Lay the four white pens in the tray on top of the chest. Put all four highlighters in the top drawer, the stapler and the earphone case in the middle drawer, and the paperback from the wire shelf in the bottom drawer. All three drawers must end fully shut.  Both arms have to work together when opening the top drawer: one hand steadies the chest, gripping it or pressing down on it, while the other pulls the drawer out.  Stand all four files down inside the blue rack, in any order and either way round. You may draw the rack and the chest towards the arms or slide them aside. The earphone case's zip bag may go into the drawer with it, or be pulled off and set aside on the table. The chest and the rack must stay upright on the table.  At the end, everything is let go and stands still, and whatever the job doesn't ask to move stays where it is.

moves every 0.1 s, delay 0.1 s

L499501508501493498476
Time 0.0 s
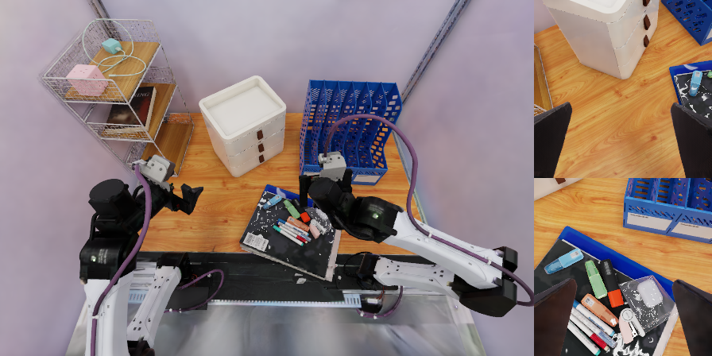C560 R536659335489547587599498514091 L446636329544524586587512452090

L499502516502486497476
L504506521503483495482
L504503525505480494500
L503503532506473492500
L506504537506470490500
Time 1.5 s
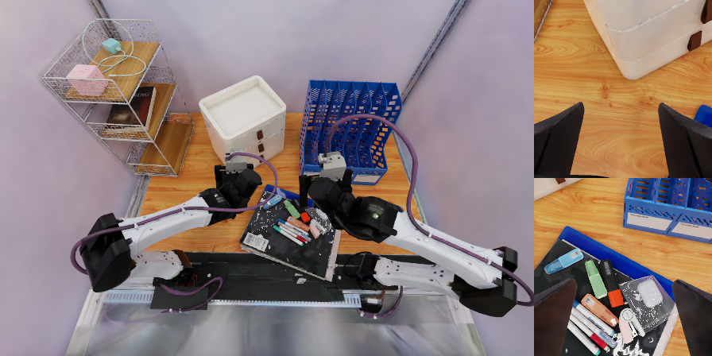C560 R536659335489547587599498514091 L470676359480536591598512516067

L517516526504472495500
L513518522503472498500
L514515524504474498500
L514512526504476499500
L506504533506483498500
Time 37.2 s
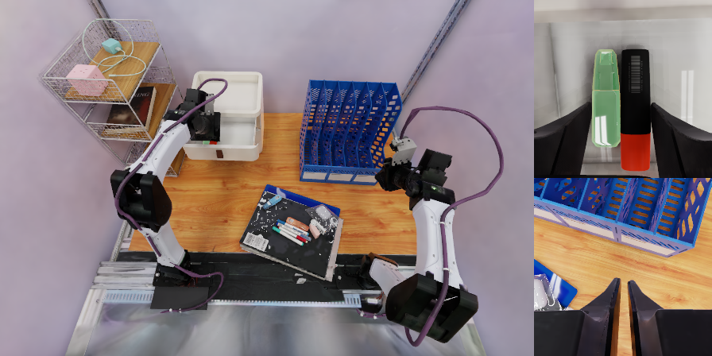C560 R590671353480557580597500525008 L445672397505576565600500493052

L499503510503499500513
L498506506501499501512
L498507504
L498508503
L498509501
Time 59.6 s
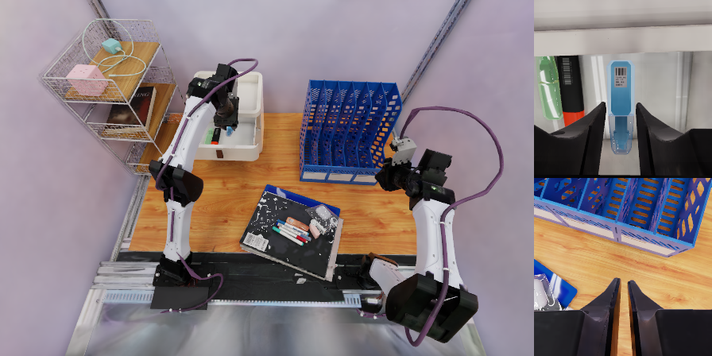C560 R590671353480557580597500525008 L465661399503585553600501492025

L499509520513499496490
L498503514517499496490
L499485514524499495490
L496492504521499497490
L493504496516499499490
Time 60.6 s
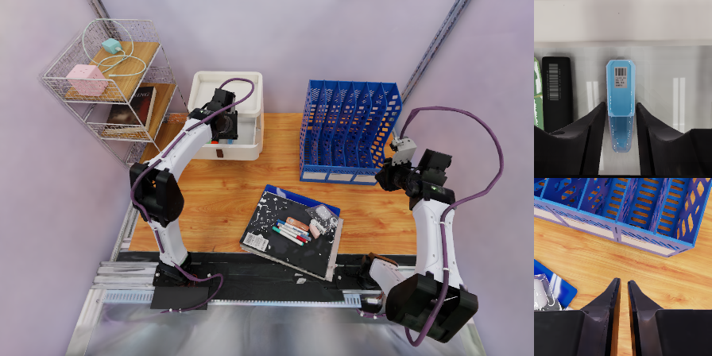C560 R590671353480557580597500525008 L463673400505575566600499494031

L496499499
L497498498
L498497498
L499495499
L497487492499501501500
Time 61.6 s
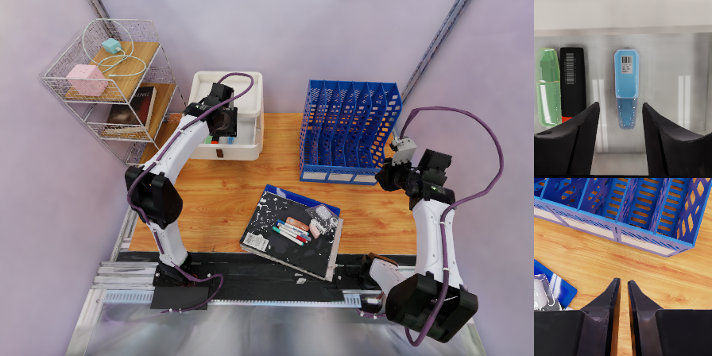C560 R590671353480557580597500525008 L462660397504574567600501494037

L530460481497516500540
L551486480495530500540
L568519472489540501531
L579526469488545500500
L585523468491548498500
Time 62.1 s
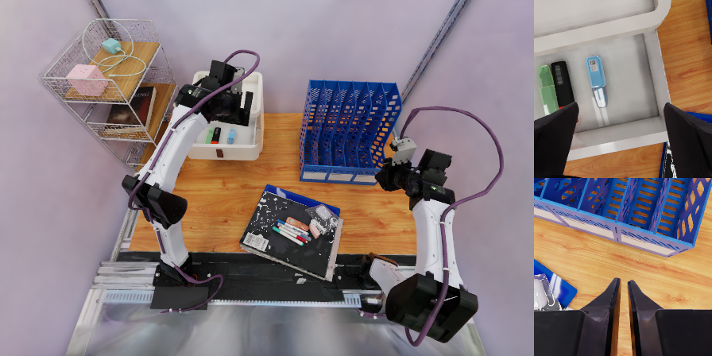C560 R590671353480557580597500525008 L479644390525571566594500465078

L587519468493549497500
L583521463495551496500
L579524460497553495500
L565537450496554495500
L555547445497554495500
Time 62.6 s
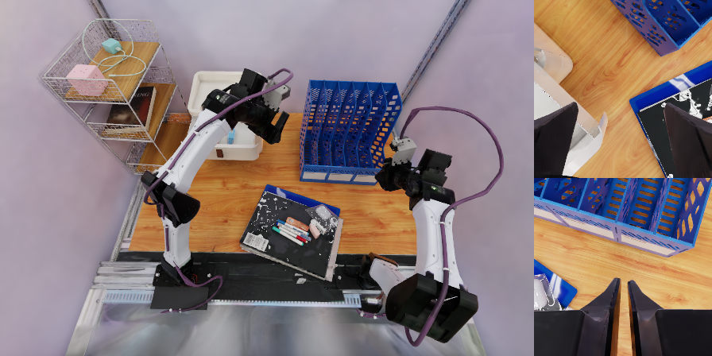C560 R590671353480557580597500525008 L505648378556571543563497422078

L541557437495553495500
L531549431497551493500
L527537428498551490500
L525533426498551488500
L524536427497551488500
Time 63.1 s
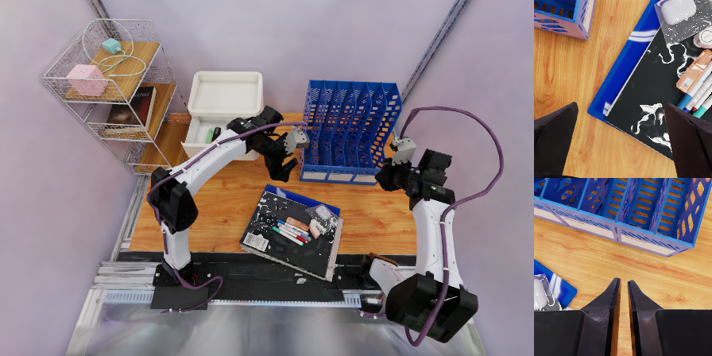C560 R590671353480557580597500525008 L517673352568573495503490401078

L520544426495551490500
L516548438492544492500
L512554449489538495500
L505548465487525499500
L498536475486515502500
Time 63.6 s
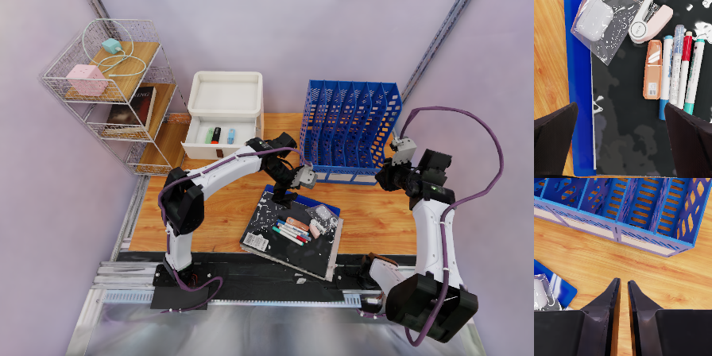C560 R590671353480557580597500525008 L523686336563569465457494410078

L495517480488508501500
L496505483488504500500
L497505483488503501500
L496505483487502501500
L496505485488501502500
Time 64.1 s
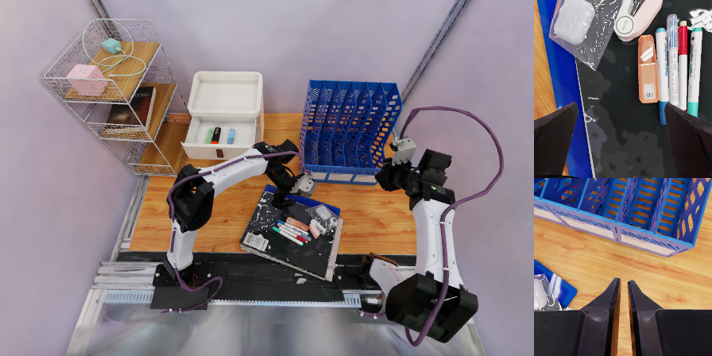C560 R590671353480557580597500525008 L523691333560568458449492414078

L498505489490501502500
L498504494494500501500
L500500498497500500500
L501496501
L502496502
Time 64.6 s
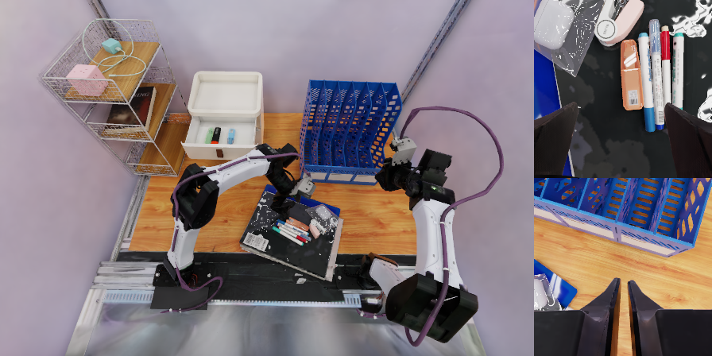C560 R590671353480557580597500525008 L522694329558565451448483416078

L502496503
L501497503
L501497503
L501498502
L501498502
L501498502
L501498502
L500498501
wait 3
L497510511502496499493
L494521522504493498493
L490531524504491499494
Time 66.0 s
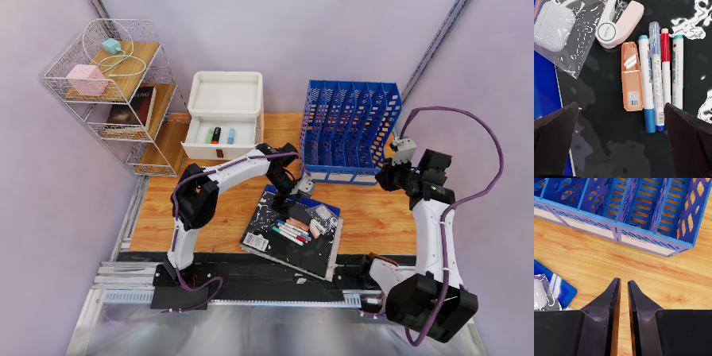C560 R590671353480557580597500525008 L523694330559564451448484416075

L486536522502491501500
L490530514502493502500
L495526507501496502500
L495527500500497503500
L494529496498498504500
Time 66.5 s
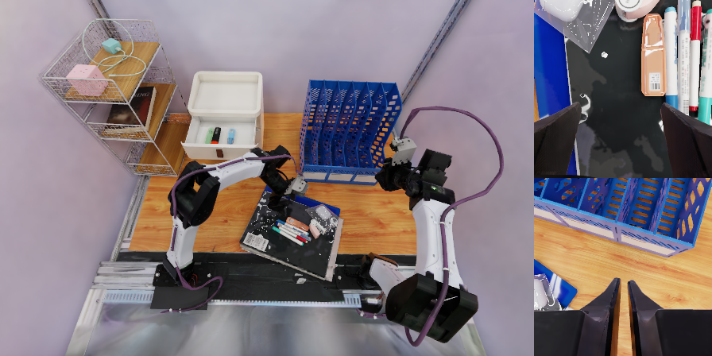C560 R590671353480557580597500525008 L520702335563564457453487413072

L493527495498498505500
L494522497498498504500
L495519498498498504500
L495518498498497504500
L495517497498498504500
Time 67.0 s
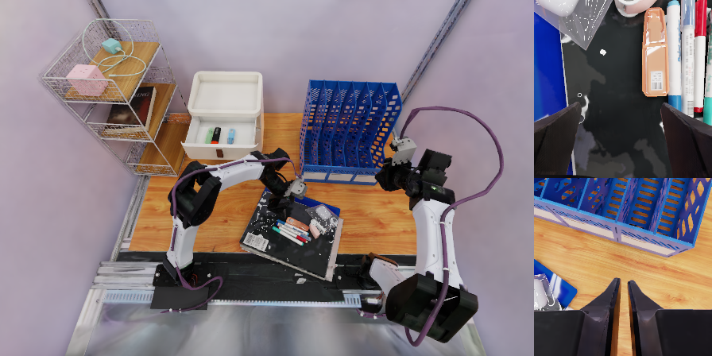C560 R590671353480557580597500525008 L519704335563564457453487413072

L494517497498498505500
L495514498498498504500
L497511500499499503500
L498508500
L499504500
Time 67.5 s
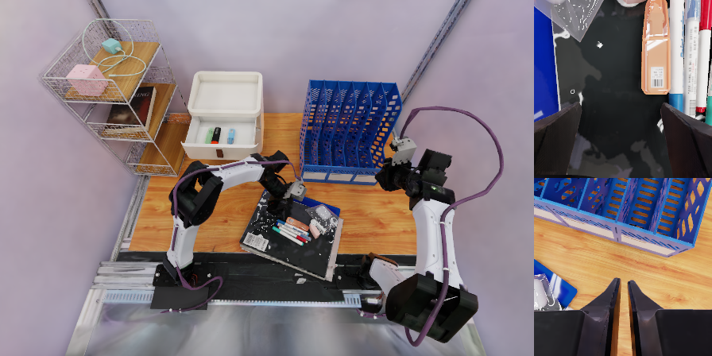C560 R590671353480557580597500525008 L518708334562566457455485412072

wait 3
L500497500
L501494501
L498493494500499499500
L495491487
L489491478
L484491471500500501500
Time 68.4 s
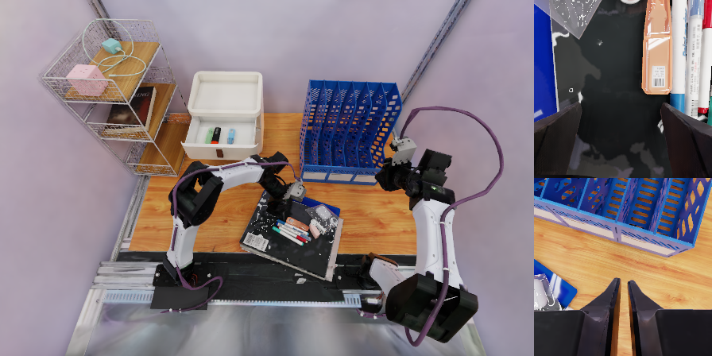C560 R590671353480557580597500525008 L517708333563566458457485411072

L488491476
L495493484
L507494491500501501475
L515495494500499500475
L522494491500500500481
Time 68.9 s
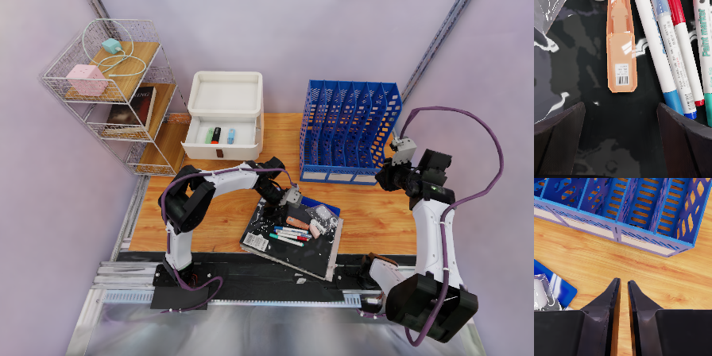C560 R590671353480557580597500525008 L515708328562566458457484411048

L527494490
L529495491
L531495494
L523499496
L516502497
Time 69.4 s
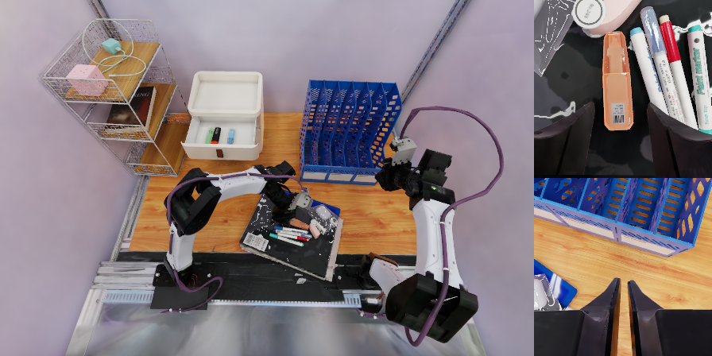C560 R590671353480557580597500525008 L523707323561566457456484412046

L509502499
L506502499
L504501499
L503501499
L503501498500502500460
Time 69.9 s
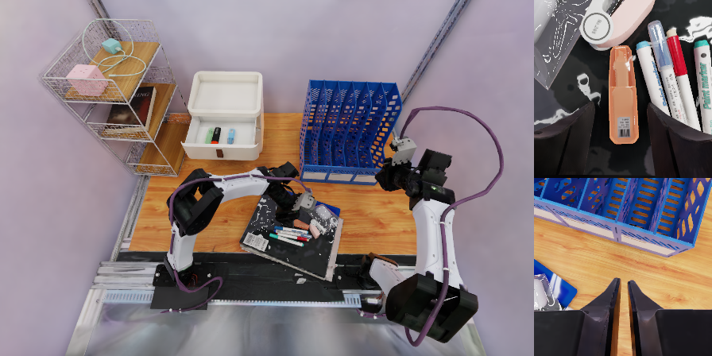C560 R590671353480557580597500525008 L525708324562566458457484411046

L503501498500502500460
L502501498500501500467
L502501498500501501476
L502501498500501501476
L502501499500501501476
